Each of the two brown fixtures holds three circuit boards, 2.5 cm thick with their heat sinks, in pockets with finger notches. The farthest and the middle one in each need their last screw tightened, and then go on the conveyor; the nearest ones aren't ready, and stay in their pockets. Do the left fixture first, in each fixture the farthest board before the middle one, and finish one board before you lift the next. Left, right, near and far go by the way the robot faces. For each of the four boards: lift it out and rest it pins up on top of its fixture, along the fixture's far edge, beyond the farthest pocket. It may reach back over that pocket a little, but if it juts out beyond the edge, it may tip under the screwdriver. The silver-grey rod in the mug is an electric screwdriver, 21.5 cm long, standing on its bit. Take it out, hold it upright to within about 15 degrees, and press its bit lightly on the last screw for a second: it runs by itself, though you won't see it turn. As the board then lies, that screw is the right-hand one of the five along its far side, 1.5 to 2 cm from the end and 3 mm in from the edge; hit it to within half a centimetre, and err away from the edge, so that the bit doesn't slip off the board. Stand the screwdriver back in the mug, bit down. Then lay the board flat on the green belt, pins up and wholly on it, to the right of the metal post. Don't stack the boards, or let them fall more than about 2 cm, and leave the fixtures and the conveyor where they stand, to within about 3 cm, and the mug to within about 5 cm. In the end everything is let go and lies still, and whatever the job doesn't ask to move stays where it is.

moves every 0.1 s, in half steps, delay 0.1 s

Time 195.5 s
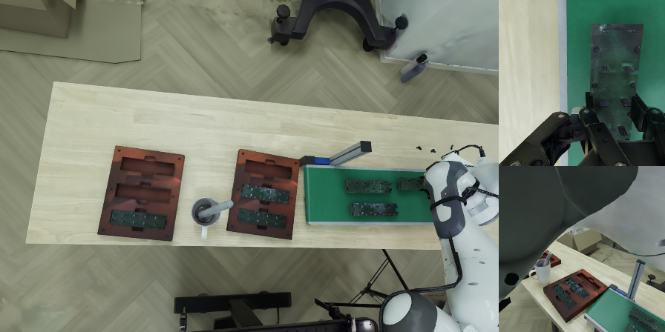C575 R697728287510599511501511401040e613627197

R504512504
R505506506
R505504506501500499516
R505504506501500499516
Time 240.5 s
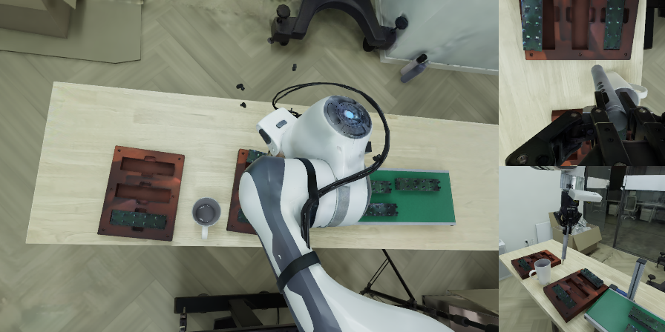C575 R541670275491599492489491401022e559561169

R440458455508506506490
R448458461508506506490
R453460467508506506490
R456462470507506507490
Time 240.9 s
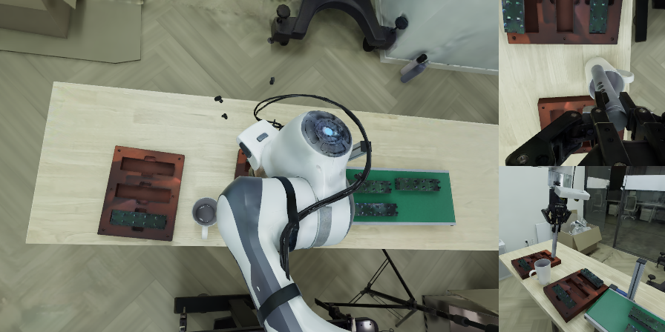C575 R534669269490599492489491401022e557559164

R457462474507506507490
R468464483508506506490
R471464486508506506490
R474466489508506506490
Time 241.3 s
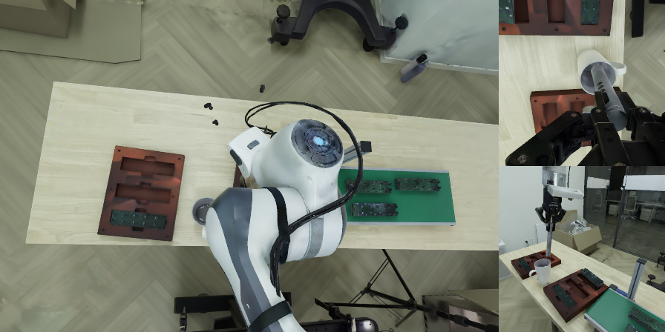C575 R529668265489599491489490401022e556558161

R474466489508506506490
R471466489508506506490
R471464489508506506490
R471464489508506506490
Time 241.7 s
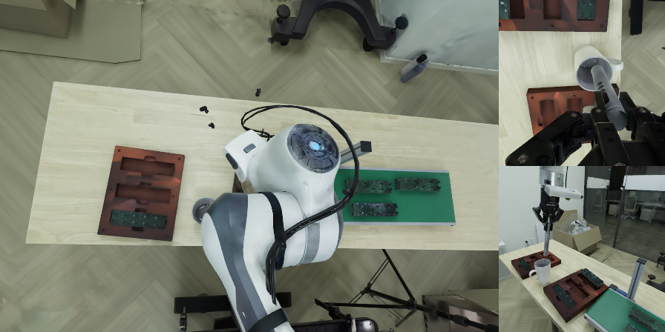C575 R527668264488599491489490401022e556558160

R476464492510506505490
R482466495508506503490
R485468498508506503490
R487468501508506503490
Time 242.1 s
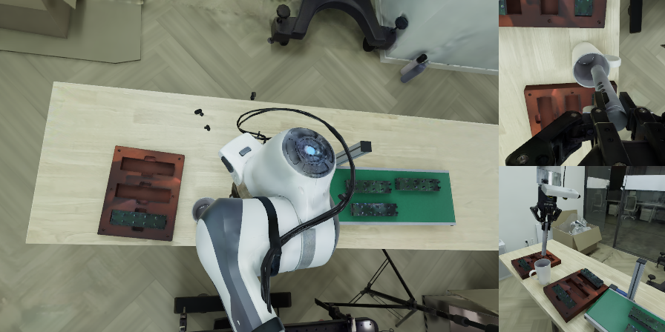C575 R526667262488599491489490401022e555557159

R487468501507506505490
R489468502507506505490
R490472498507504505490
R493480498506504503490
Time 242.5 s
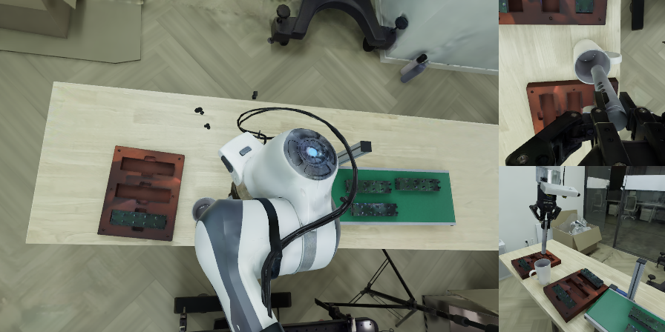C575 R524664263486599493488492401022e555557157

R497490497
hold
R500504500
R500506503
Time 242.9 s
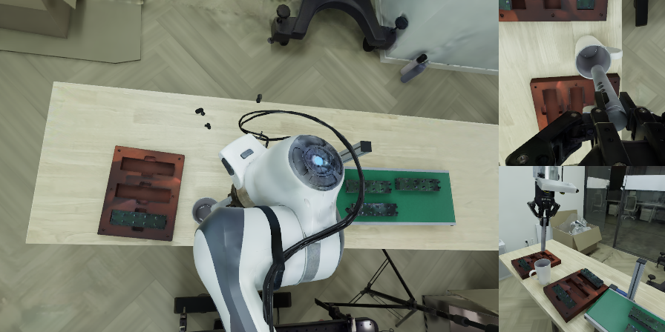C575 R524663262486599495487493401022e555556154

R501504504
R500502506
R500502506
R500502506
R500502506
R500502506
R500502506
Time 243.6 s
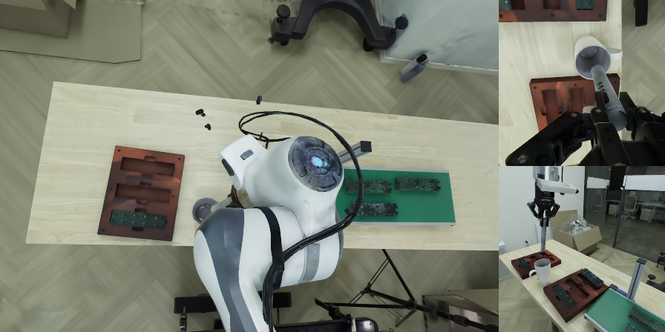C575 R524663262485599495486493401022e555556154

R500500506
R501498504
R501496504
R500496503
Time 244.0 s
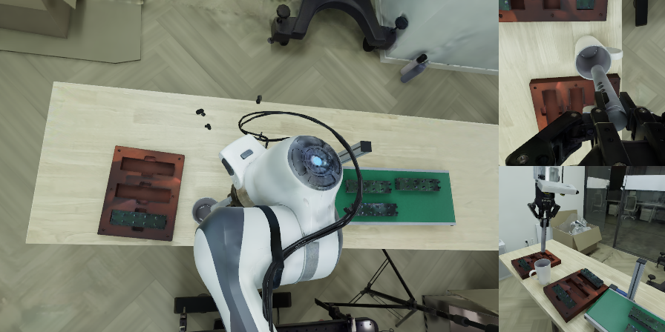C575 R524663262485599495486493401022e555556155

hold
hold
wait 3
R503526497498498504490
R507550499495498510490
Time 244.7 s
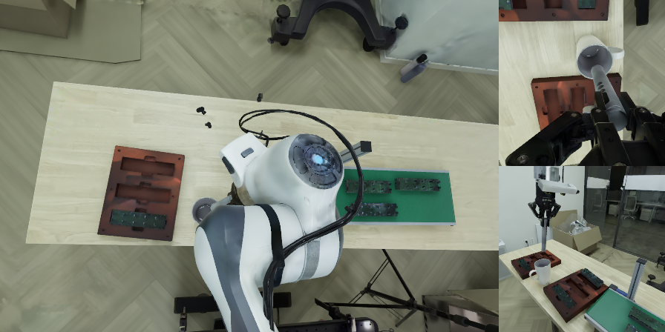C575 R524663263485599495486493401022e555557156

R511578501495498515490
R517598504495500518490
R520606504496500520490
R521608502496500520490
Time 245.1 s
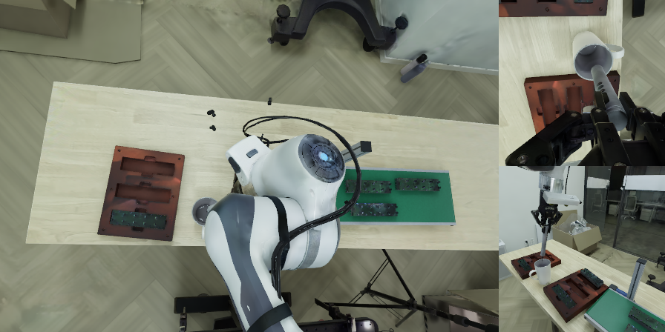C575 R525675263477597491487488402022e557558162

R518604502496498520490
R517602501498498518490
R514600501498498515490
R510600499498500513490
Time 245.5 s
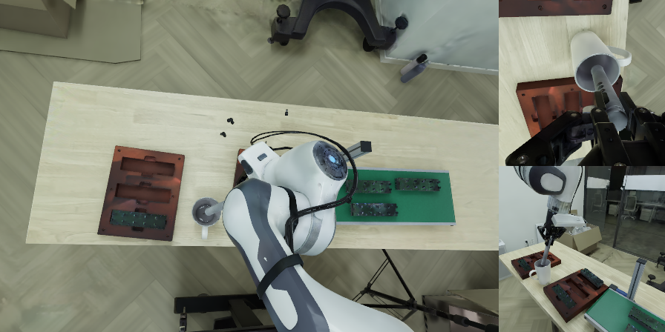C575 R527690264467593488489483402022e559562172

R503588497500500508490
R497578497
R496552498
R496530498
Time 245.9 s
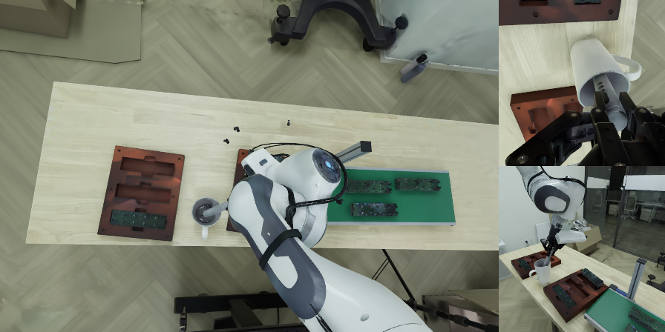C575 R527702263463592486489481402022e561566179

R497512500
R497502500
R499500501504498499540
R499500501504498499540
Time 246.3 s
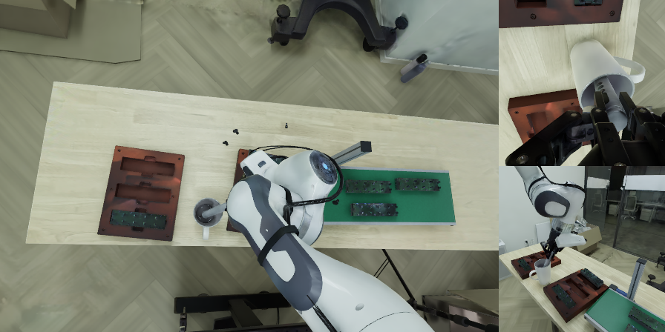C575 R527703263463592486489481402022e561567181

R500500500504498499540
R499502496501498499539
R499502493501500499530
R502502493500500500521
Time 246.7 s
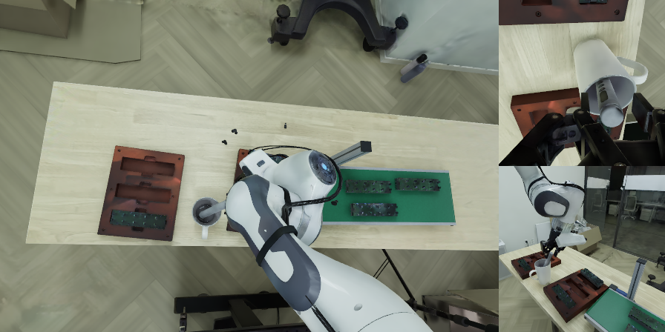C575 R527703264463592488490483402057e561567181

R503502492500500500513
R505500493
R505500493
R504498496
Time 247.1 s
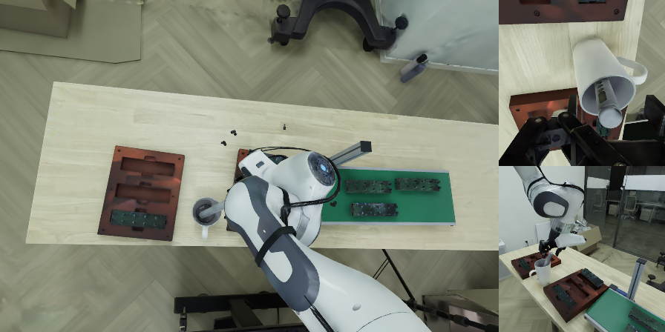C575 R527704264463592488490483402070e560567181

R503496497
R501496499
hold
hold
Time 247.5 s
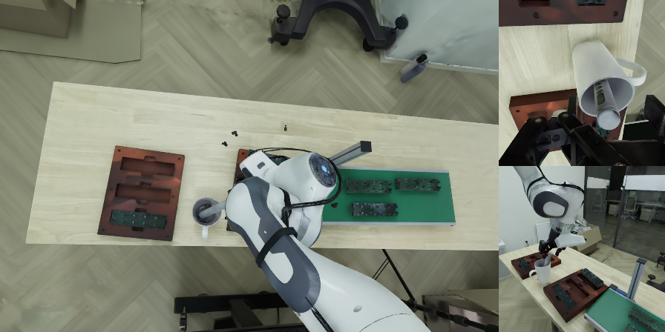C575 R527703263463592488490483402070e560567181

hold
R511474503
R521446508
R539414516499500499506
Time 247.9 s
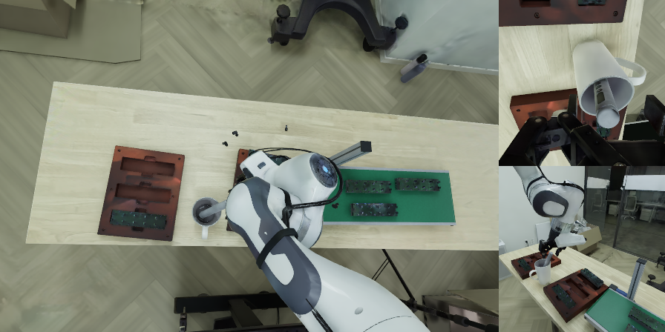C575 R528702264463592489490484402070e560566179

R554390521499500499506
R565422538500500492500
R573464553501502486500
R570506558498502483500
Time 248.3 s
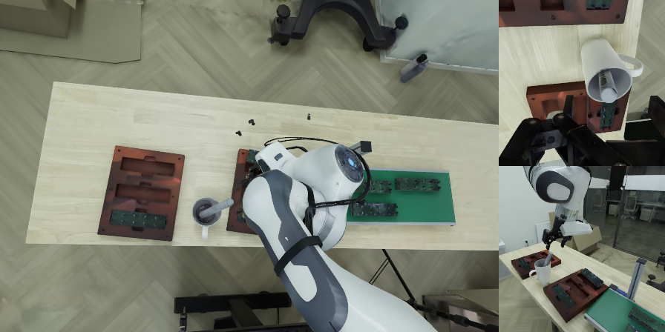C575 R536689269465594493488489401076e561563174

R564536564498504483500
R560552575499504482500
R560560583501506480500
R557566589502506479500
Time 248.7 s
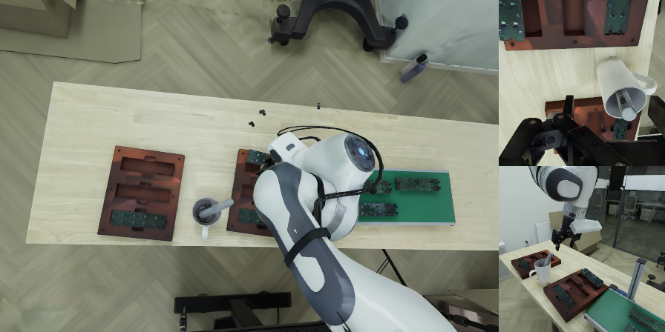C575 R545692276473596495486491401076e562566178

R554568592502506479500
R554568592504506480500
R552570593504508480500
R555572593505508479500
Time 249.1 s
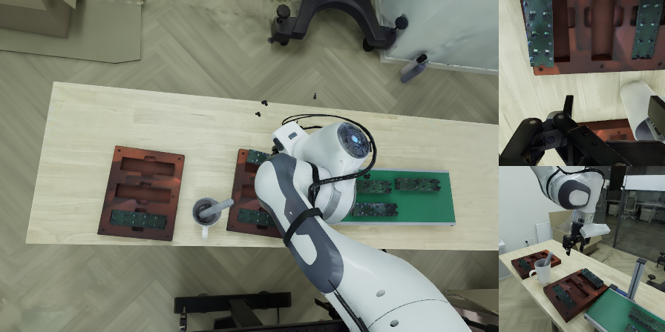C575 R552699286481598499484496401076e563571186

R554572592505508479500
R552574593505506479500
R551574592505506479500
R551574592505508479500
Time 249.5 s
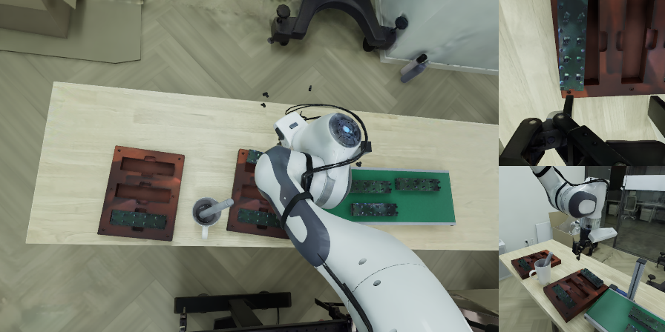C575 R559706295489599503482501402076e563577193

R538560571502506485500
R533564560501506486500
R527564551502504487500
R526564547502504487500
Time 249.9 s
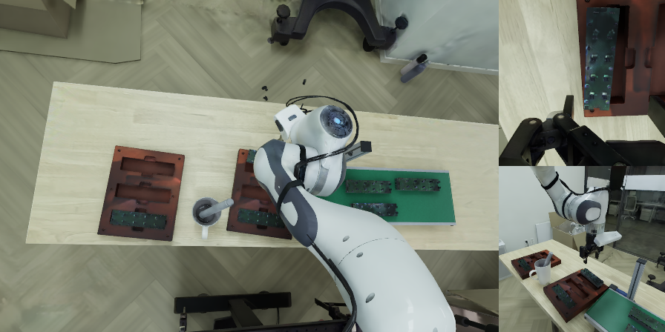C575 R564713304495600506480505402076e562584200

R522558539501504489500
R518556532500504492500
R516550526499504493500
R513548520499504493500
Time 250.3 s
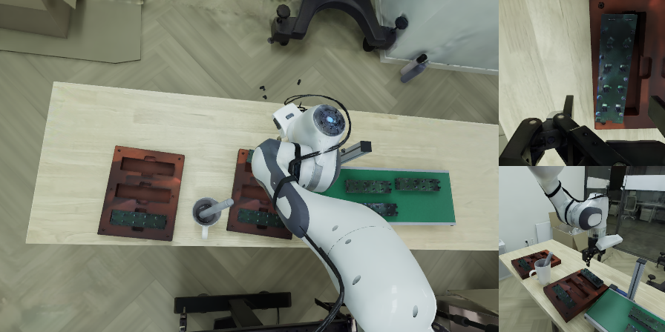C575 R565718307498600507480506402076e562589203

R513546518497504494500
R512544516499504496500
R512544516499504496500
R512540516500504494500
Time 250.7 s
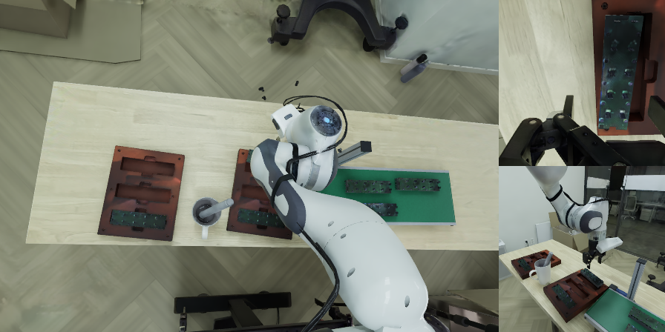C575 R566721307498600507480506402076e562591204

R511536515499504496500
R512534513499504496500
R511530512499504496500
R511526512499504496500
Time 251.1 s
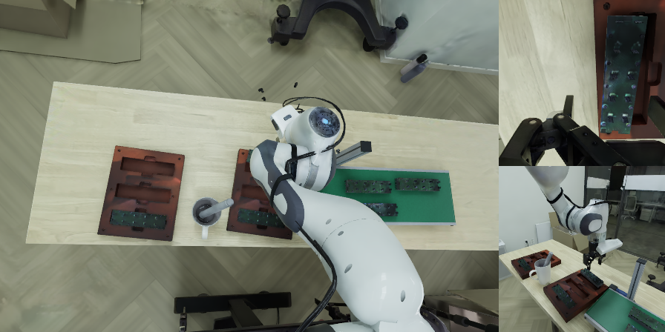C575 R566723308499600507479506402076e562592205

R511526512
R509524510
R509524510
R508524509
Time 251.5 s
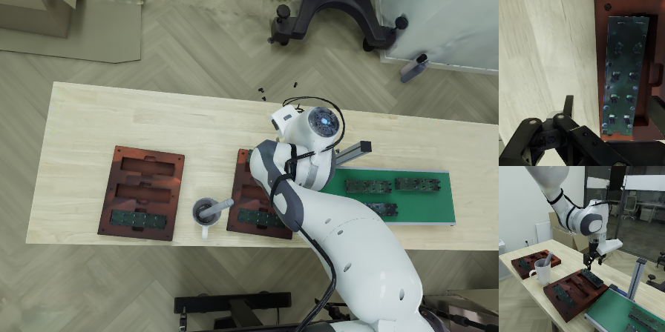C575 R566724308499600507479507403076e562593206

R507518507
R504510504
R503500503
R501496501
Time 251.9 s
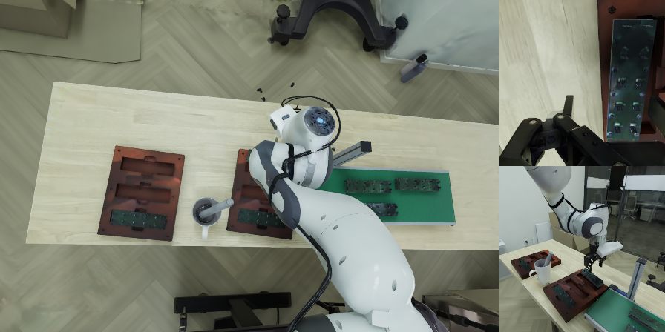C575 R567727309501600506478507403076e562596207

R500494497
R499496496
R497496494
R497496494
R497496494
R497496494
R497496494
R497496494
R493498490
R488500487497502500500
R489500488
